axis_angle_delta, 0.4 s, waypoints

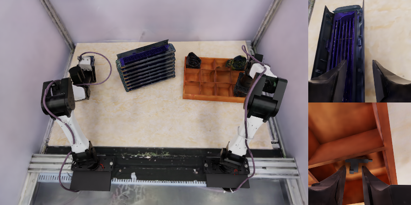R 374 -421 21, 23 -5 -97, -40 -92 -5, 26. L 503 400 54, 95 8 -31, 3 -99 -16, 41. Camera -184 -40 956, 48 6 -88, 3 -100 -6

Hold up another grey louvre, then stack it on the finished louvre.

right gripper: 0.5
left position: 0.0 0.0 0.1; rotation: 0.76 0.03 -0.64 0.7; gripper: 0.0
